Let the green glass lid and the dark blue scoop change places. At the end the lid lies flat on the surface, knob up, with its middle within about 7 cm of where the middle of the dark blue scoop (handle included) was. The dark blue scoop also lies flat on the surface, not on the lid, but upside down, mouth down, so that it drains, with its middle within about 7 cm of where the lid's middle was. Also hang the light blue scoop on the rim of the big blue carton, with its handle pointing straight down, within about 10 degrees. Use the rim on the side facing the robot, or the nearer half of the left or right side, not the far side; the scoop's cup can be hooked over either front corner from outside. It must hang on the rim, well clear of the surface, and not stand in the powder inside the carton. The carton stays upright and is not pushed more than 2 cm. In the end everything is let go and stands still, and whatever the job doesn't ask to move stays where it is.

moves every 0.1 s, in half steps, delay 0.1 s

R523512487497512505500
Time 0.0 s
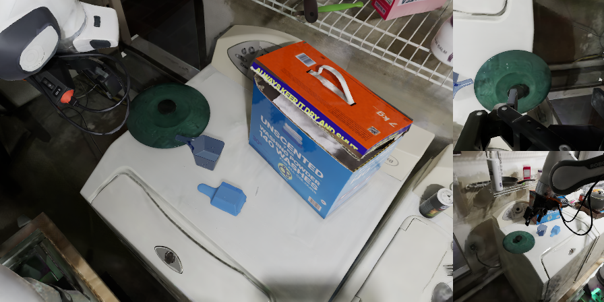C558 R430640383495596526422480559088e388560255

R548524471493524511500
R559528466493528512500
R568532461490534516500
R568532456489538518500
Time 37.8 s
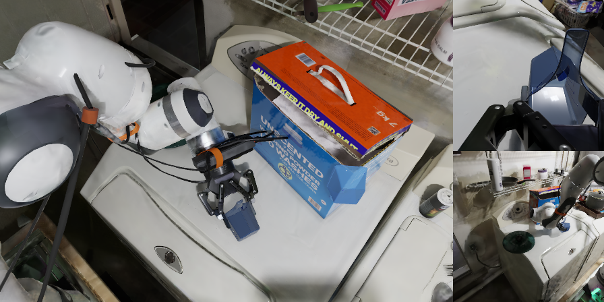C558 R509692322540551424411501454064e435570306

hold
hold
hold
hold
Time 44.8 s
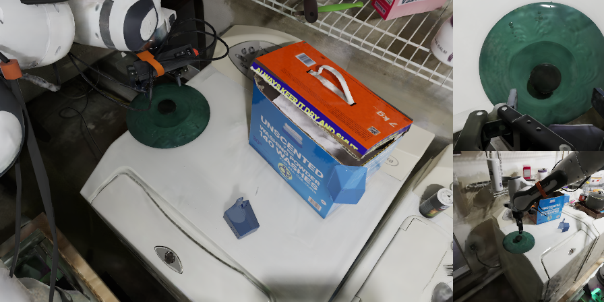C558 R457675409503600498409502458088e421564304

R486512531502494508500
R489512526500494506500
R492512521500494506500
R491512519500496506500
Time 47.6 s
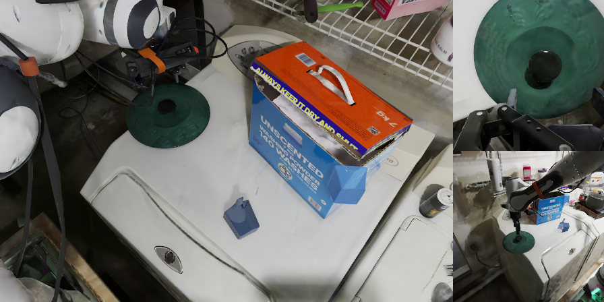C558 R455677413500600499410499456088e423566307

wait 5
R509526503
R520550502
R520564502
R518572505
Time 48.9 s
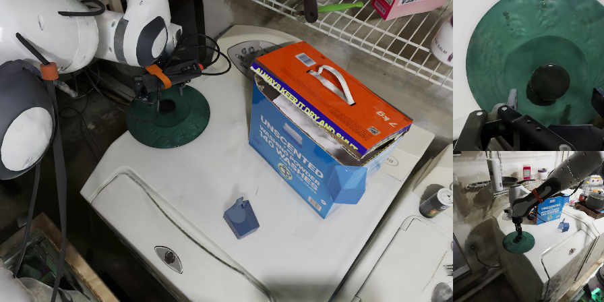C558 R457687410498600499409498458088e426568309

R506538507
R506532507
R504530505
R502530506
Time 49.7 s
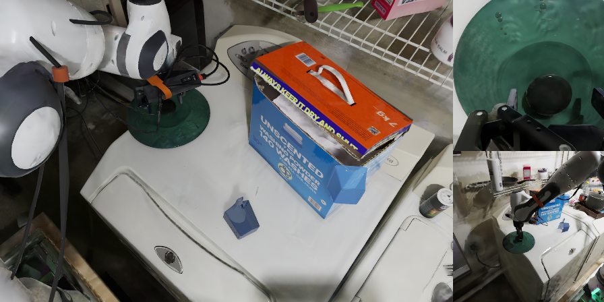C558 R456694409498600499410498457088e427569310

R505514511
R506512513
R506512513501500496460
R505512511501500496460
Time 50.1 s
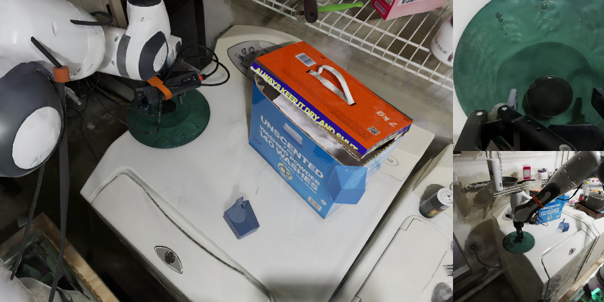C558 R456694409498600499410498456088e427569310

R503510510501500498460
R500504508502500499460
R502500506500500500460
R501498502500500500460
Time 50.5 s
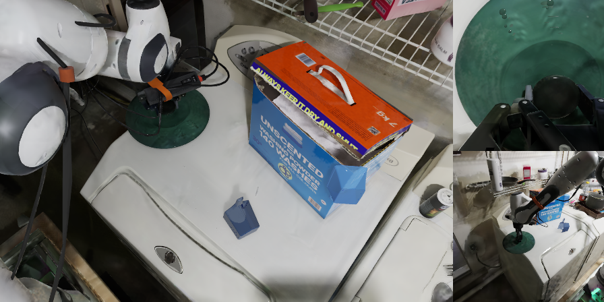C558 R457696410500600500410500456055e428570311

R501498502500500500460
R501498502500500500460
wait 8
R507476489
R512452478
R525442453
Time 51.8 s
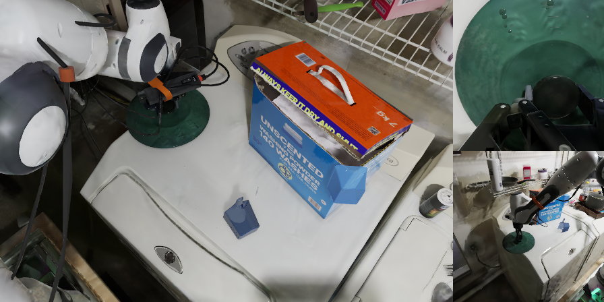C558 R457696410500600500410500456055e428570311

R535432429
R529434431
R528442414
R525452403
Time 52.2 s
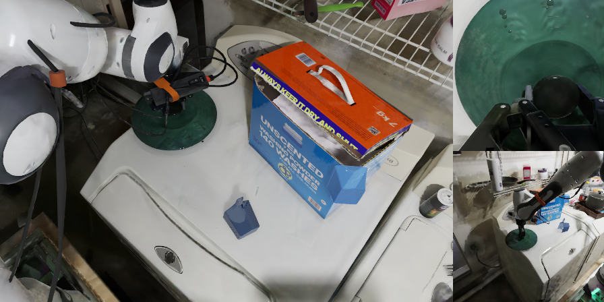C558 R463692405501600499409500458055e427567308

R523458397
R527464389
R529466389
R529468395
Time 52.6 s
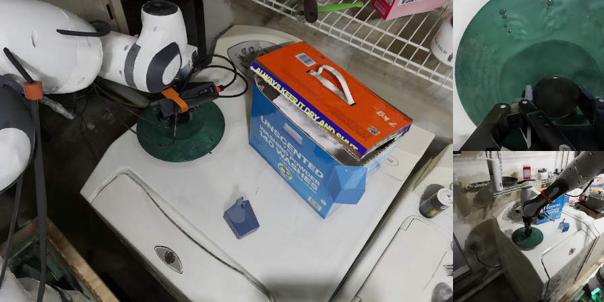C558 R469690393500600498409499457055e425564302

R530474397
R530478399506498500490
R527482402506498500490
R526490406506498500490
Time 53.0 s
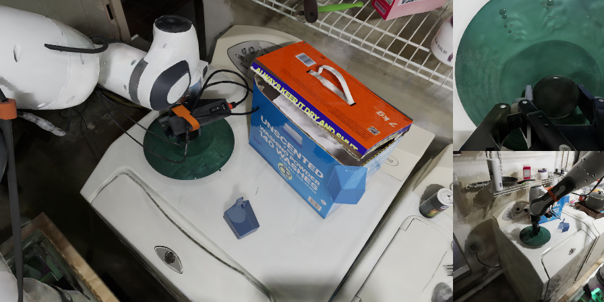C558 R475690380499600497409498458055e422562296

R523494416508496498490
R517494426508496498490
R509490445508496500490
R504492457508498500490
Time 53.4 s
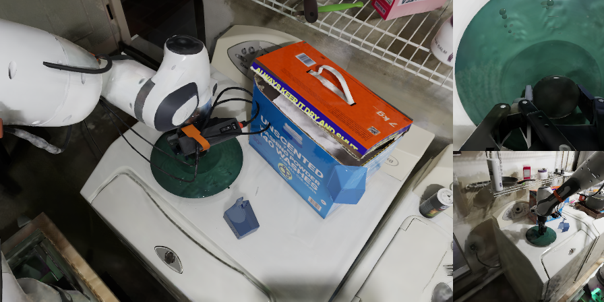C558 R480693369499600496409498458055e421561293

R500494466508498500490
R501496470508498498490
R500496471508496498490
R499492477508496498490
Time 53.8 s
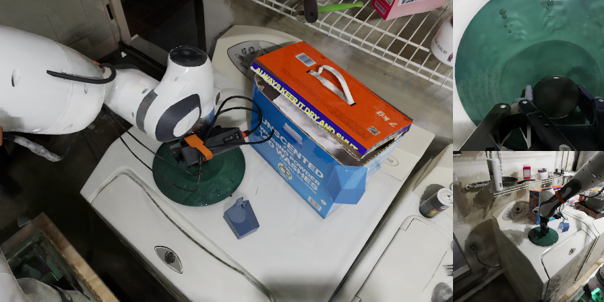C558 R481695366499600497409498458055e422560292

R497494478506498500490
R496498478
R496504478
R496508478
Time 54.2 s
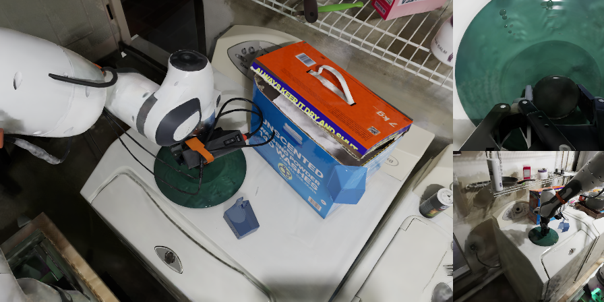C558 R482696365500600498409499457055e422560292

R494506479
R494506479
R492506480
R492506480
R492506480
R492506480
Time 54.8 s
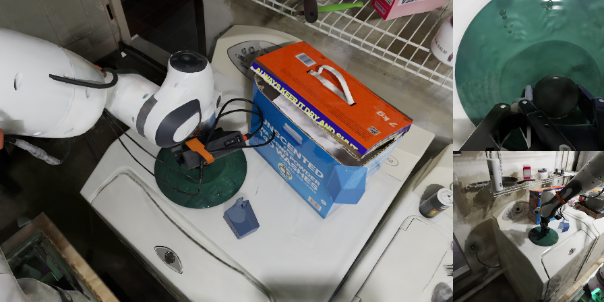C558 R482696365500600498409500458055e422560292

R492506480
R492506481
R491506484
R490506488
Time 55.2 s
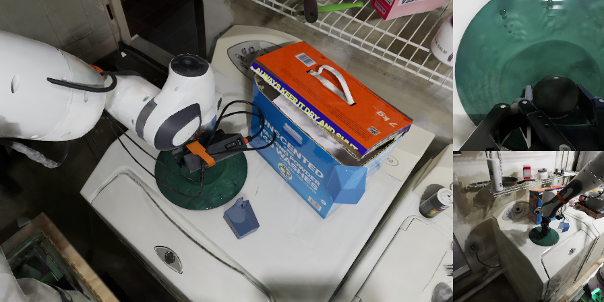C558 R483696364500600500410500457055e421560291

R489506493
R490506495
R491506497
R493506498
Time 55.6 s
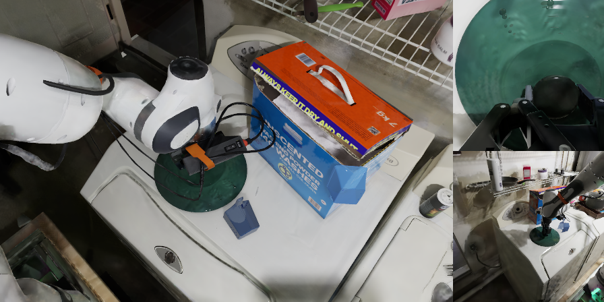C558 R482696363500600500410500457055e421560291

R494506500
R494506500
R494506500
R494506500498498501534
R494506500498498501534
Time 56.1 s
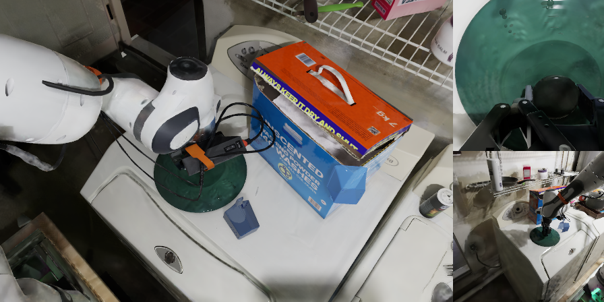C558 R482696362500600500410500457055e420560291

R494506500498498501534
R499500504500500500525
R507494510501500498516
R510492512501500498506
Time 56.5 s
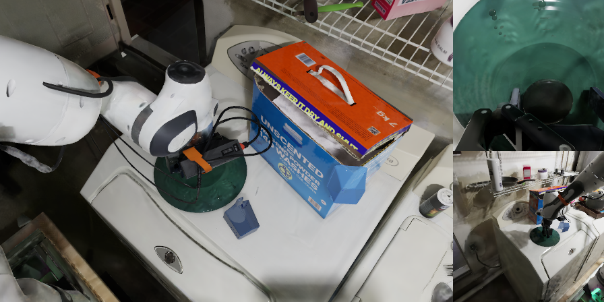C558 R480698361499600499410499456085e420560291

R507492510
R507492508
R506494507
R505496503
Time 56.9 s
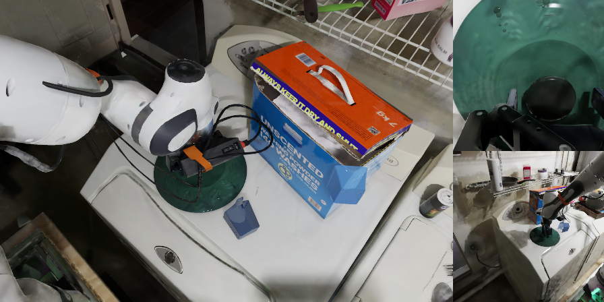C558 R481697362500600500410500456088e420560291

hold
hold
hold
hold
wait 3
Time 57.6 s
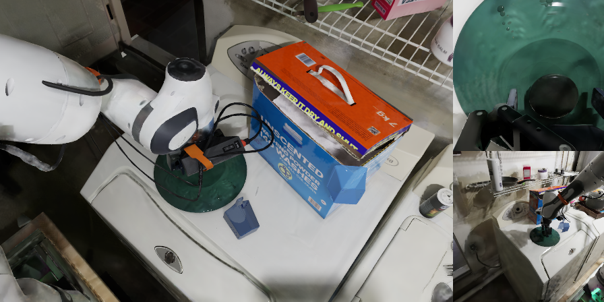C558 R481696363500600500410500456088e420560291

hold
hold
hold
R509460489506502505500
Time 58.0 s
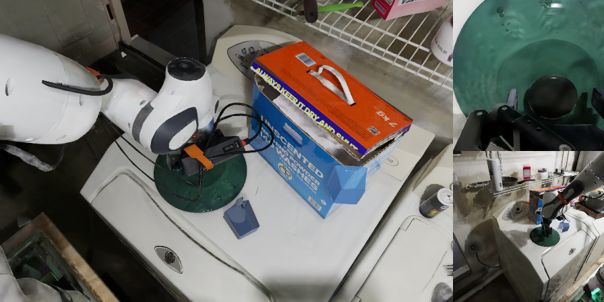C558 R481696362500600500410500456088e420560290

R516418478512500507500
R529384458525500513500
R536364439536498516500
R544370418543496518500
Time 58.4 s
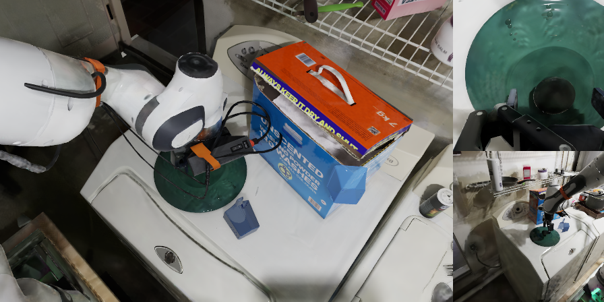C558 R485688359496600504410498457088e417558287

R549384406548494519500
R544412411545494518500
R541436423543494516500
R539452434539494513500
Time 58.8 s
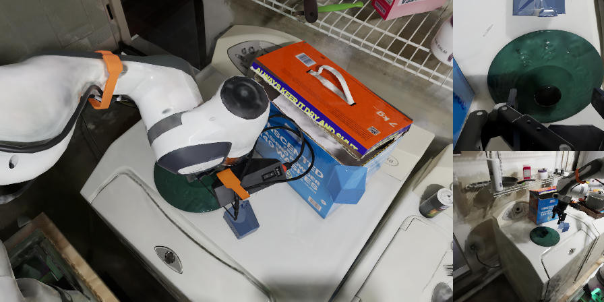C558 R494672344486596523410497457088e410557277

R526468463532494509500
R530474462532496509500
R533476459533496511500
R543478449535496512500
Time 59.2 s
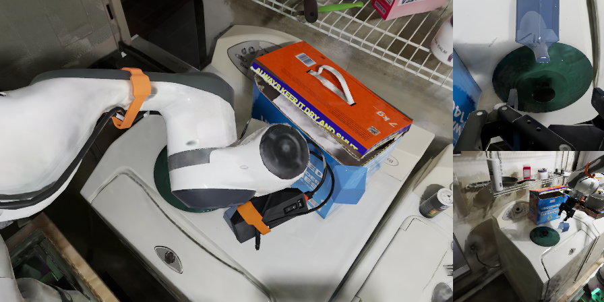C558 R499667335480591535410497456088e411557274

R552492438537496512500
R558506437539496513500
R555516441539496511500
R546516465530498508500
